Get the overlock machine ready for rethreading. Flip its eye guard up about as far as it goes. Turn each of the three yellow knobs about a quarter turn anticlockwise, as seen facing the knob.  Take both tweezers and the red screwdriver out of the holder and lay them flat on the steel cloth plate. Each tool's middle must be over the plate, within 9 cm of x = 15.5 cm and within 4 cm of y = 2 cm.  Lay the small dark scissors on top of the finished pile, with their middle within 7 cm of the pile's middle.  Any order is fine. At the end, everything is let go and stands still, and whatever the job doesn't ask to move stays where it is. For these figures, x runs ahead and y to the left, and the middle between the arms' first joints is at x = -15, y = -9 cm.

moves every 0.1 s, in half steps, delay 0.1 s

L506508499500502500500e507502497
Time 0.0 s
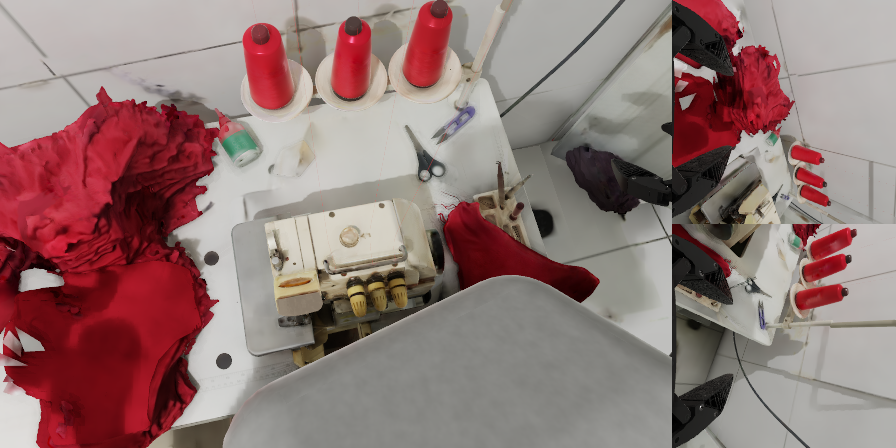C573 R608661334456558569583497556093e594655227 L398629264518557580598499479093e427641171

L525526498499510498500e527508488
L554548496499518496500e552514477
L576560493501524494500e576516466
L592558491506526493500e593514462
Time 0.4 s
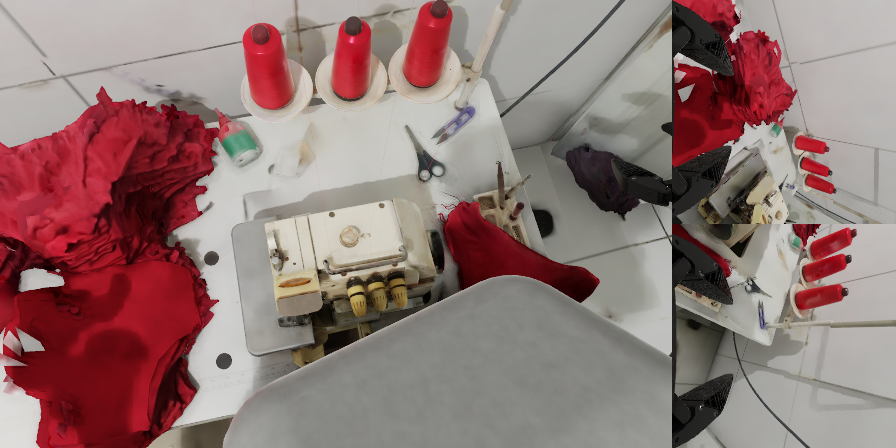C573 R608661334456558569583497556093e594655227 L405635264526557578595498470093e434642168

L600546492512526491500e601508462
L598530494517522490500e603502464
L583516495519514490500e593496470
L564504496516510493500e577492477
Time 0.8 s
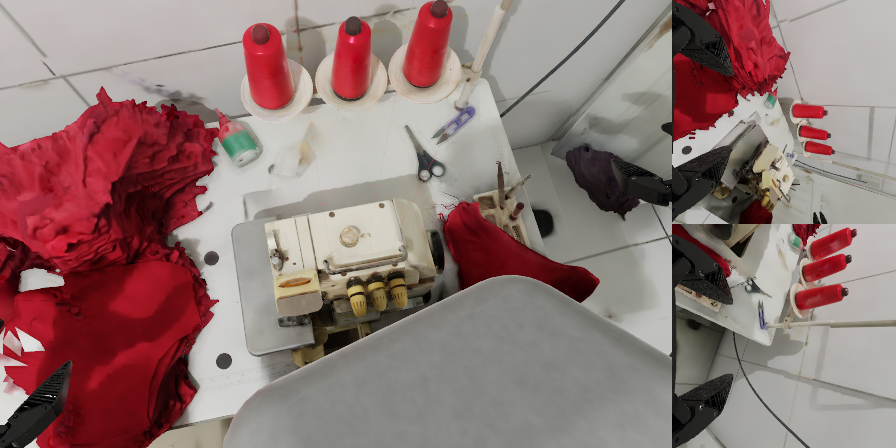C573 R608661334456558569583497556093e594655227 L424642263542547577589497454093e452644161

L542500497512506494500e548494487
L516500500e522496495
hold
hold
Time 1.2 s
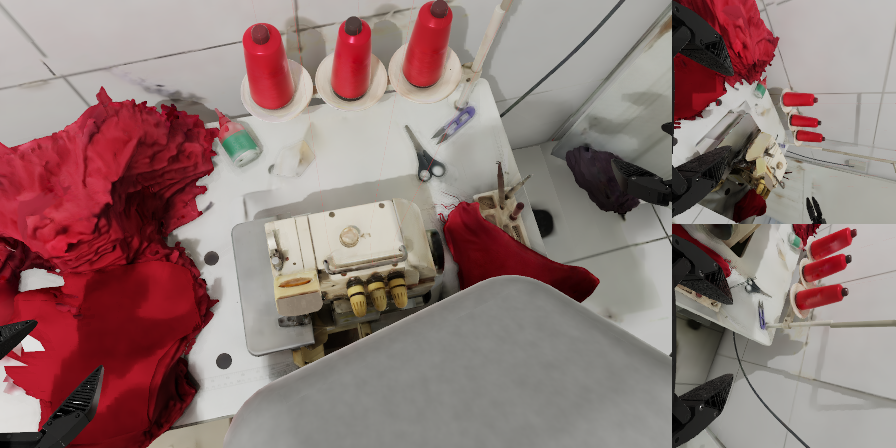C573 R608661334456558569583497556093e594655227 L431642262546541579587498450093e461643159

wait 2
L504502501e503498497
L515512506500504502500e504492491
L531524509501510502500e506486483
L547536511504516501500e510480476
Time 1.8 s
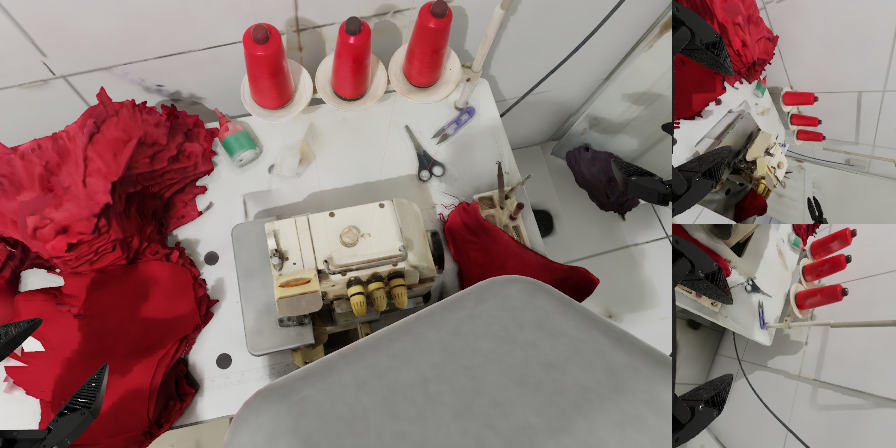C573 R608661334456558569583497556093e594655227 L433644263547541578586499449093e461641157

L562544508507518497500e513474470
L579548506509520496500e514468466
L592548503510520492500e517464463
L601544497511518488500e517460463
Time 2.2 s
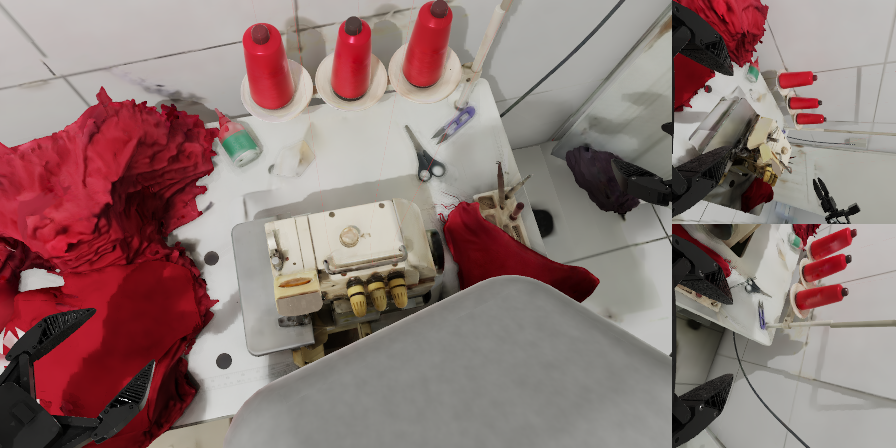C573 R608661334456558569583497556093e594655227 L446651266557535574579503438093e464636151

L607536488512514484500e519456463
L609526482514512483500e519454463
L604516477513508480500e517456469
L594506477511506480500e517460473
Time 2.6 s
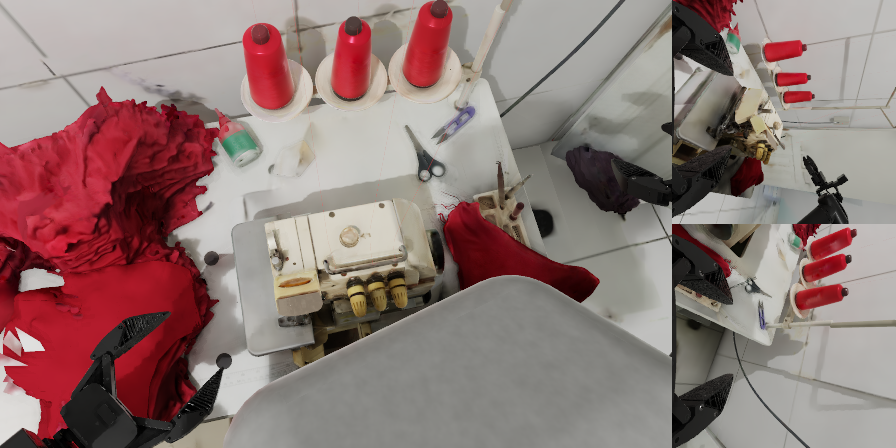C573 R608661334456558569583497556093e594655227 L466657264566521572573503432093e467628145

L577500477510504484500e513466478
L558496481507500487500e510472484
L536498486504500491500e507482489
L516500493e503494497
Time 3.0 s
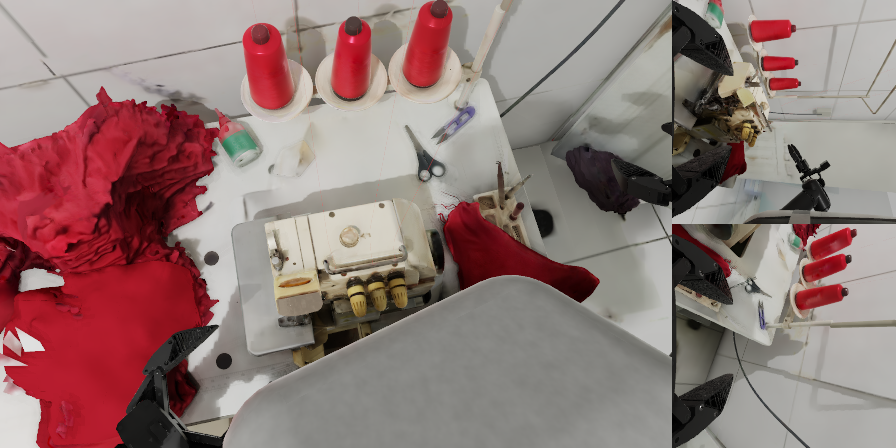C573 R608661334456558569583497556093e594655227 L479656260569509572572501431093e470622141

hold
hold
hold
hold
R500500500500500500460 L502500500500500500489
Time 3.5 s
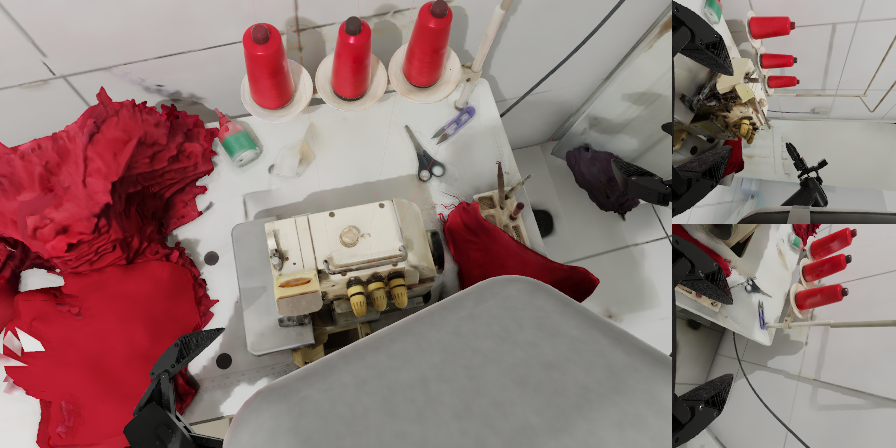C573 R608661334456558569583497556093e594655227 L481656260569508572572500431093e470621140

R500500500500500500460 L505500503500500500489
R500500500500500500460e527492482 L509500506500500500473e458486488
R500500500500500500460e534490475 L509498506500500500477e442482486
R501502496499498498468 L515500499498504501466
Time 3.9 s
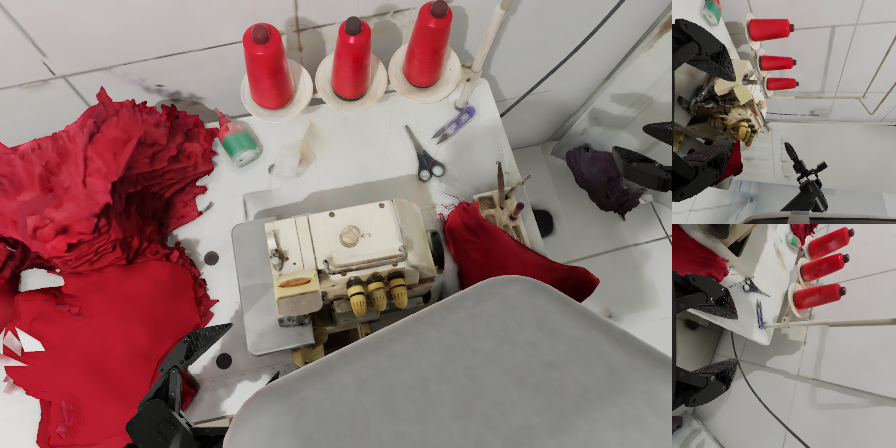C573 R608660334456557569583497556051e596655226 L481656261568508573573500432075e466621140

R498502500500500500478 L514500503498502500476
R498500501500500500490e530488478 L513498507500500500467e456488496
Re539486474 L513500507500500500476e442486495
R501502496 L520500503500504500466
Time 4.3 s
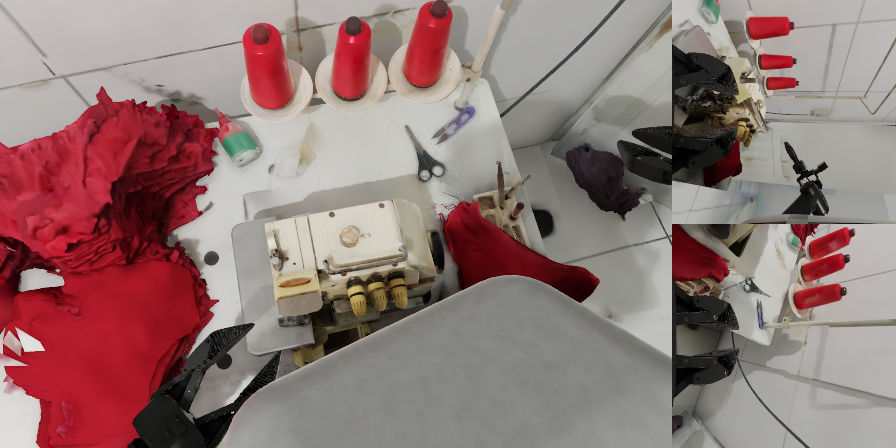C573 R608660334456557569583497556025e599654223 L483656262568508573573500432039e459619138

L519500508500502500476
L519498515500500500475e458498505
Re524488483 L522496520500500500485e447498508
Re527488482 L527498515500504500493
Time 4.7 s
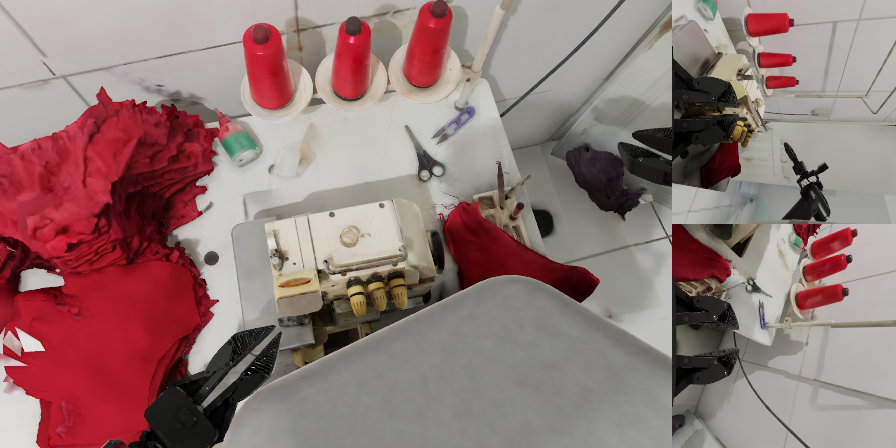C573 R608661334456558569583497556025e601653222 L486656265568508573573500432004e453618139

L525498516
L520496519
L518496519e475508511
L512496511e472502508
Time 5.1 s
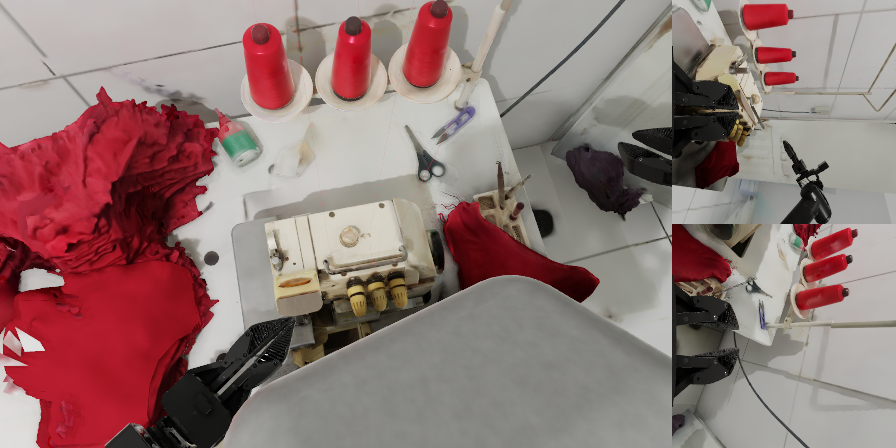C573 R608661334456558568583497556025e604651220 L490656268569508572572500431000e449620141

Re517492488 L509492504
Re517490488 L505484505
L503480507
L501486504
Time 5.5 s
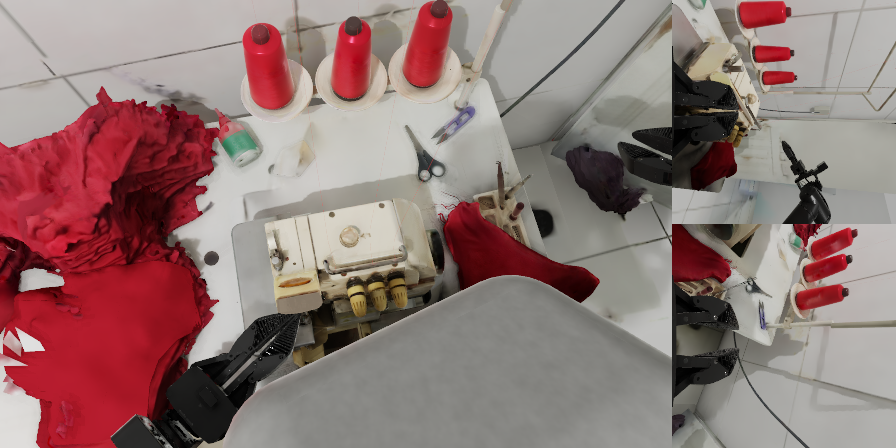C573 R608661334456558568583497556025e606650219 L492654270569508572572500431000e446621141

L499492506
L498492508
L498488508e485498503
Re514492491 L498488508e485498503
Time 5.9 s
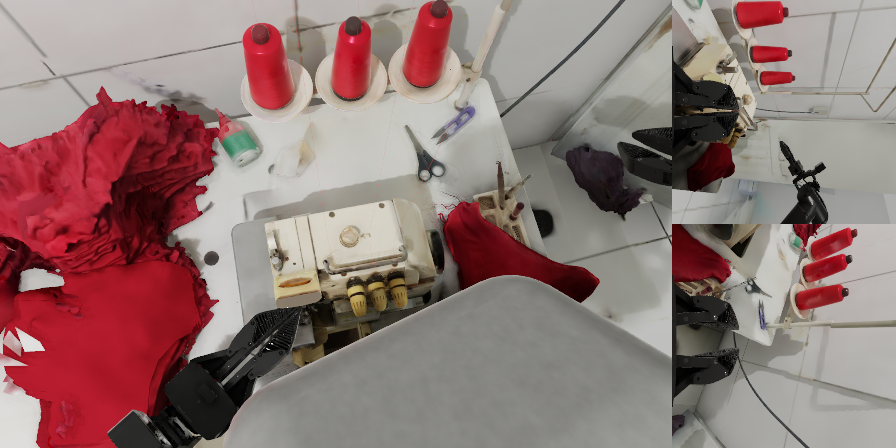C573 R608661334456558568583497556025e606650219 L492652271569508572572500431000e445621142

Re515492489 L499492504
L497496505
L496496507
L499498506
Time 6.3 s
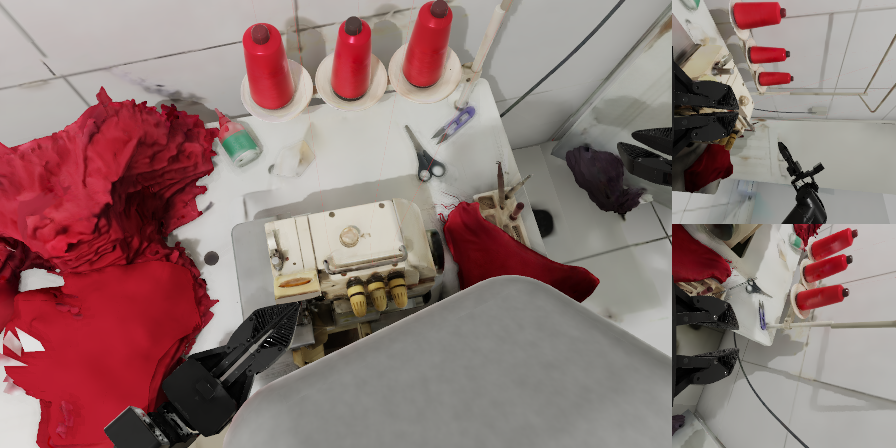C573 R608661334456558568583497556025e608649218 L492650272569508572572500431000e443621142

L499498506
L498498508
L498498508
Re512492491 L498496501
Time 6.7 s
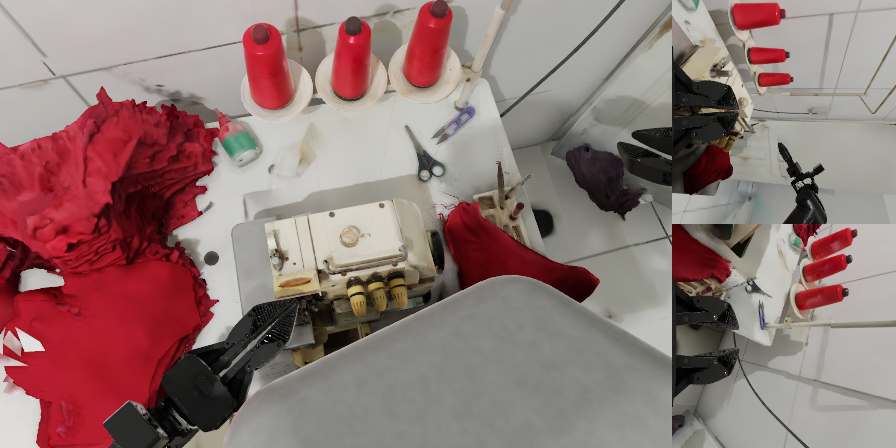C573 R608661334456558568583497556025e608649217 L492650273569508572572500431000e443622143

Re512492491 L498496500
L499494498
L499496496
L497496495
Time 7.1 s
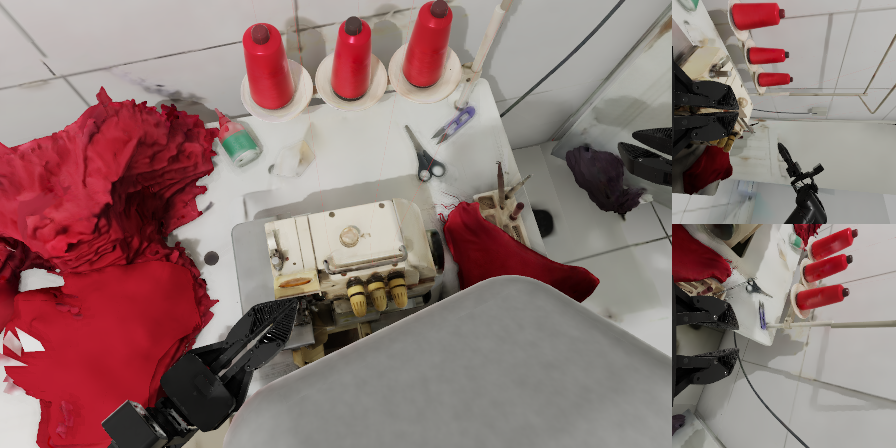C573 R608661334456558568583497556025e609648217 L492650273569508572572500431000e443621143

L497496497
L499494498
L499494496
L499496496
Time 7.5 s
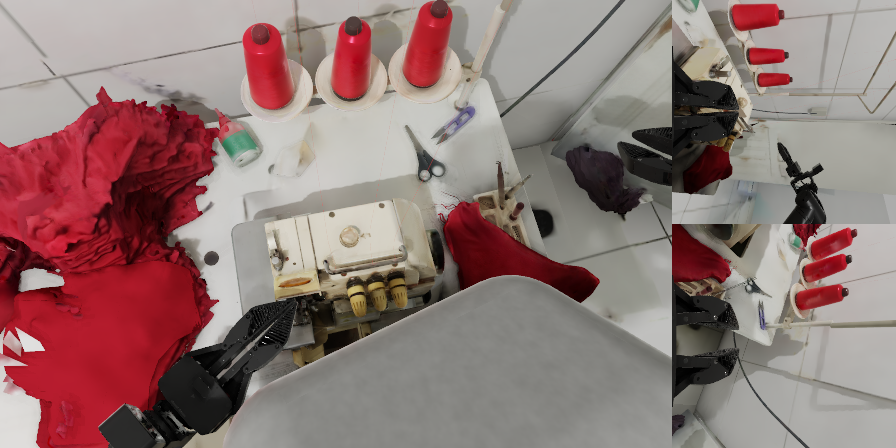C573 R608661334456558569583497556025e610648217 L491649272569508572572500431000e443620142

L499496496
Re510494492 L499494496
Re510492492 L499494496
L499496498
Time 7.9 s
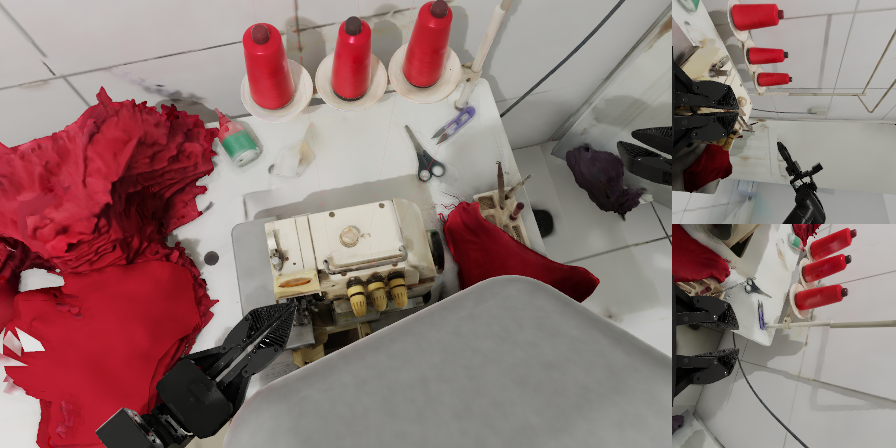C573 R608661334456558568583497556025e610648216 L491648271569509572572500431000e443619142

hold
hold
hold
L492500498e502498499
L469502493498500500500e510494494
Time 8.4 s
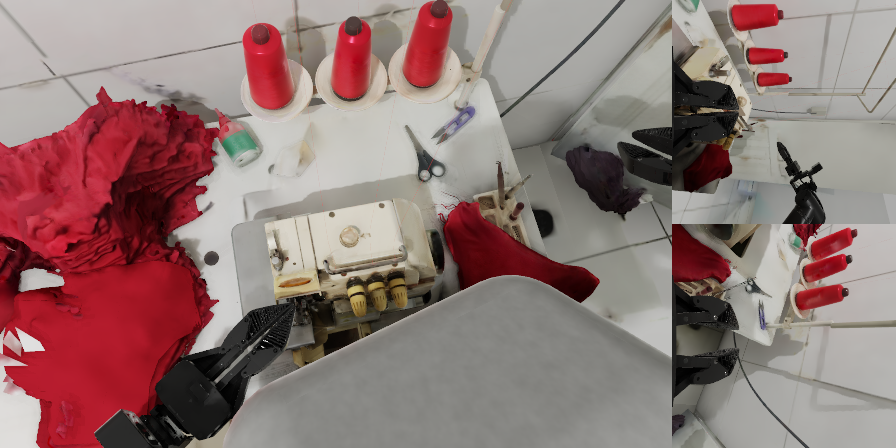C573 R608661334456558568583497556025e611648216 L491648271569508572572500431000e443619141

L438506486494498499500e519488488
L405504474494494499500e529482482
L382500460496492499500e536476479
L369490445498492500500e540472478
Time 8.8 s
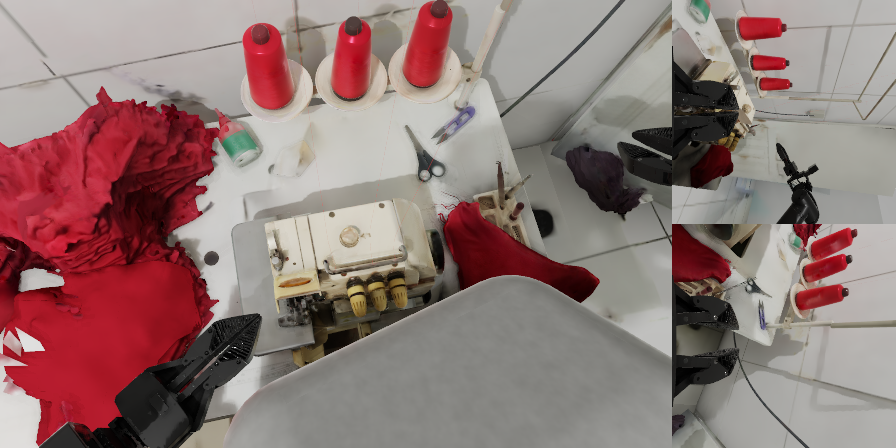C573 R608661334456558568583497556025e611647216 L478647266569508572572496431000e448616139

L364478432498490501500e544468479
L369464420499488504500e546464480
L384456416502490509500e543464481
L406456419502492509500e536470486
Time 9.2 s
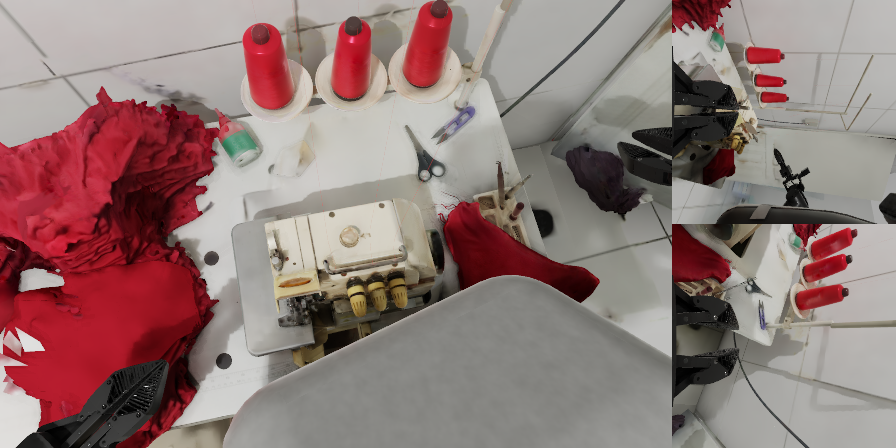C573 R608661334456558568583497556025e611647216 L454640252566507575575496434000e456610135

L431464435502492509500e529476490
L456478459501494506500e520484494
L482492481e507494497
L495500495
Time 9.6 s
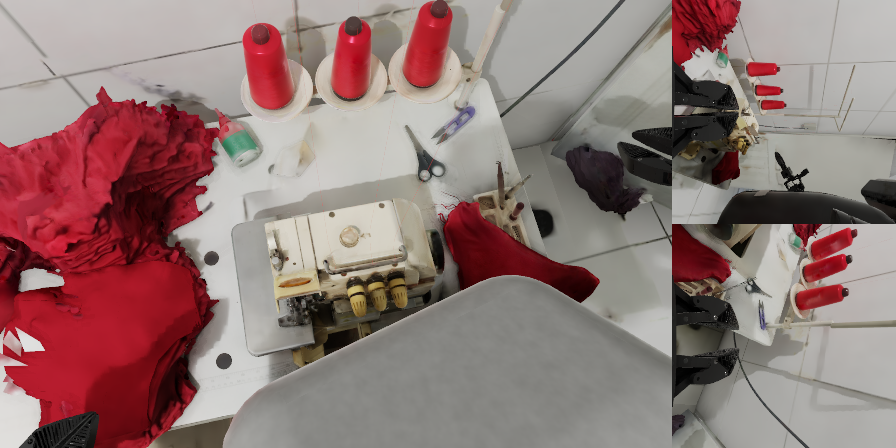C573 R608661334456558568583497556025e611647216 L442634241563508578578500437000e461606133

hold
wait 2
R496502499e501500496
R487506495503492497500e505494487
R468514488503484495500e512488476
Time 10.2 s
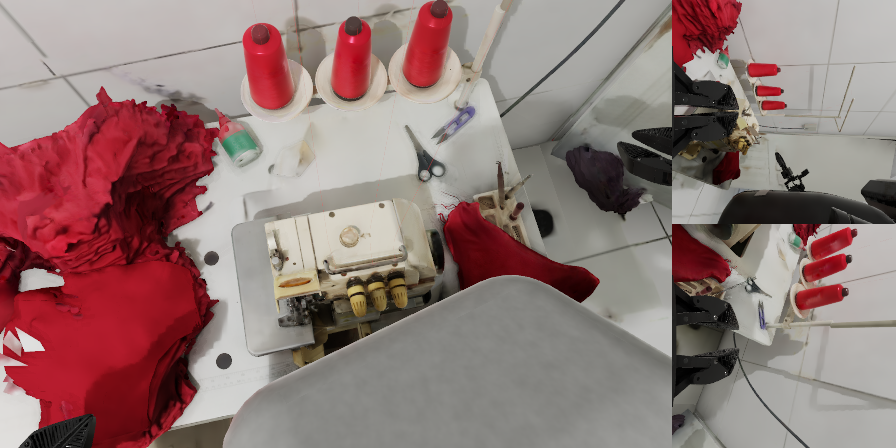C573 R608661334456558569582496557025e612647215 L442634241562508578578500437000e461606133

R452526479504476493500e520480466
R435532469504470493500e526472457
R424534458505468497500e530464451
R411532449506466501500e533458448
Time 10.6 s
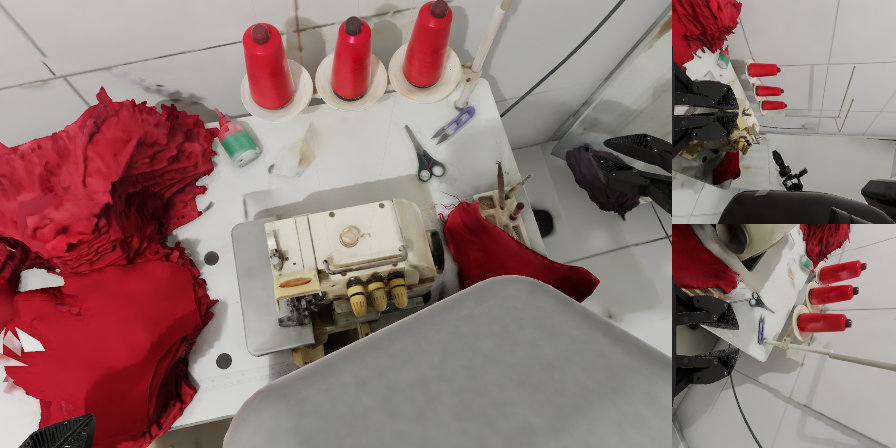C573 R597663330446556563571489570025e616642208 L442634241562508578578500437000e461606133

R404528435507464506500e535452447
R400518426507466512500e535446448
R404510418506472520500e534440450
R411498416505476524500e533438454
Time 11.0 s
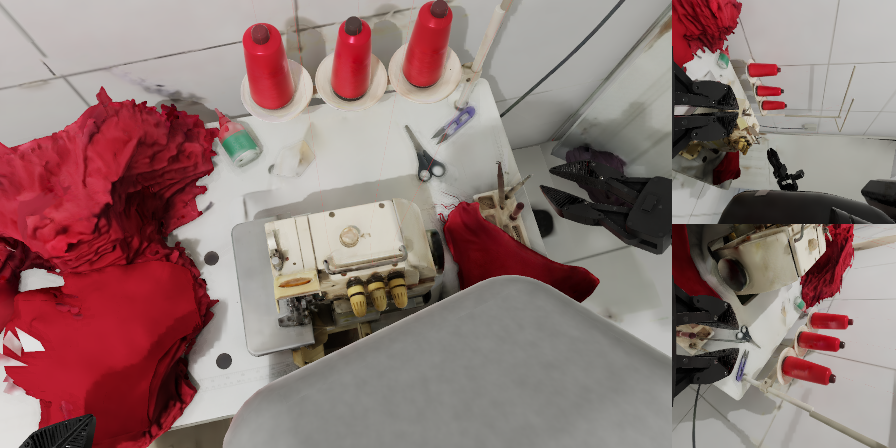C573 R577665318429547552553486584025e622633198 L442634241562509578578500437000e461606133

R425488417504482528500e530438460
R439478424503488530500e527438465
R456476432500496529500e525442473
R469474446498500526500e520448478
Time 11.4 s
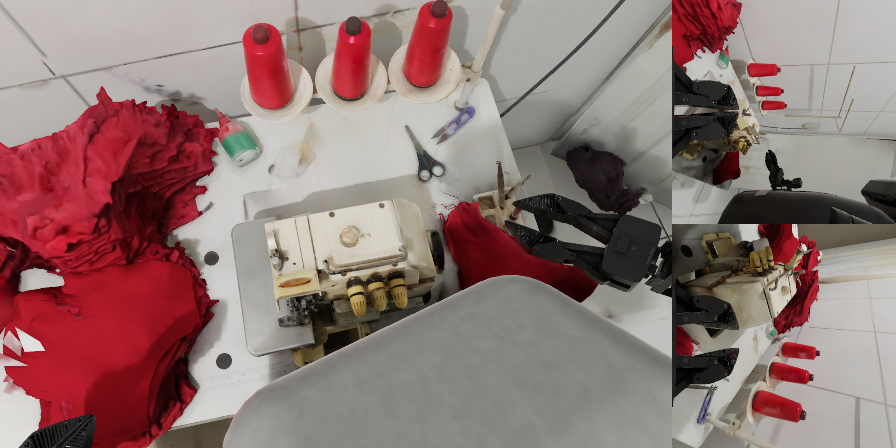C573 R562659304416528546545491589025e628621191 L442634241562509578578500437000e461606133

R479476456497500522500e516458485
R488480471498502518500e512470491
R496490483498502510500e507480496
R500502492e503492497
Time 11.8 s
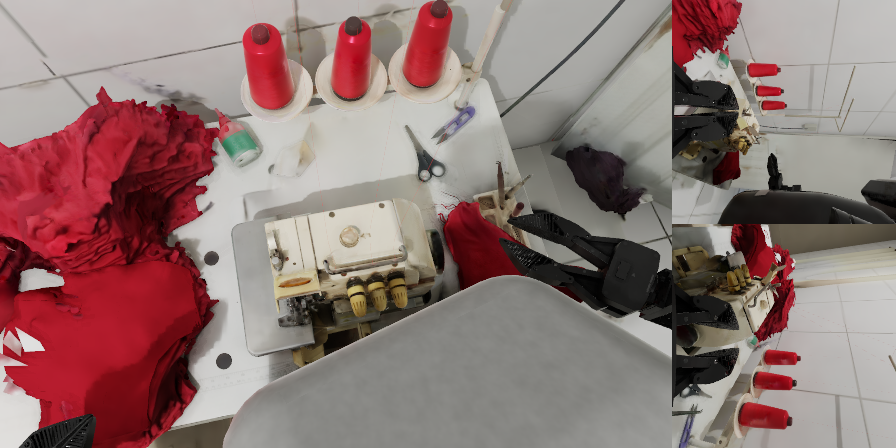C573 R558654296413516547547498588025e631614188 L442634241562509578578500437000e461606133

hold
hold
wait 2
R497500497500500502500e498502500
R489496495496498509500e498508501
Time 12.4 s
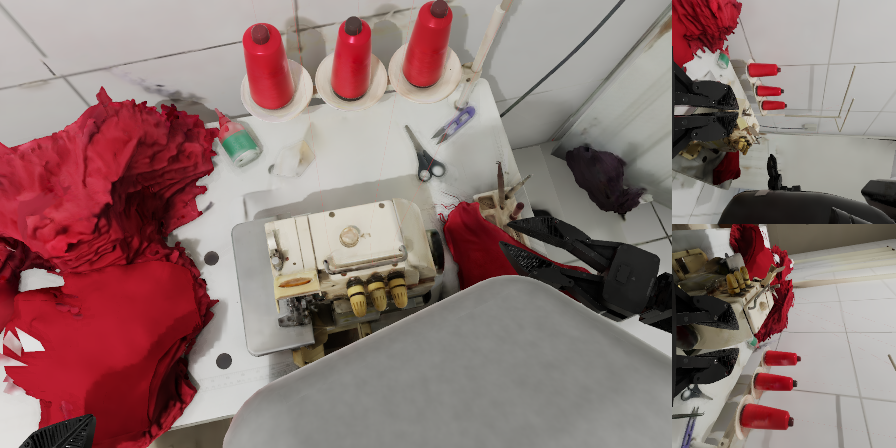C573 R558654296413516547547499588025e631613188 L442634241562509578578500437000e461606133

R477492493492498517500e495514503
R467488490488498526500e492520506
R456484486486496534500e490526508
R448478484482492541500e487532511
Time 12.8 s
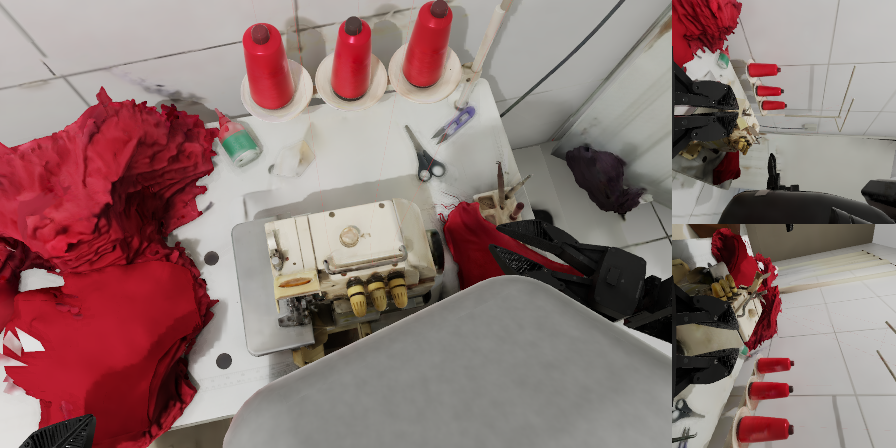C573 R553651294410506544544512589025e630615189 L442634241562509578578500437000e461606133

R443470481479490548500e486538515
R441464480475490554500e484540517
R439460478474488558500e481542518
R440454476473484564500e479544522
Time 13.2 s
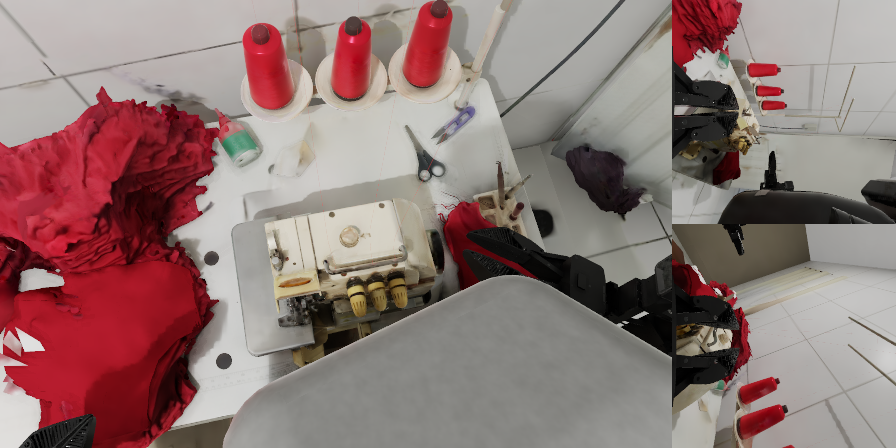C573 R542644290410480539529539587025e628622192 L442634241562509578578500437000e461606133

R444452477470482567500e478546526
R450452478468482568500e477546528
R455454479468480568500e476544531
R461460481465478570500e474544533
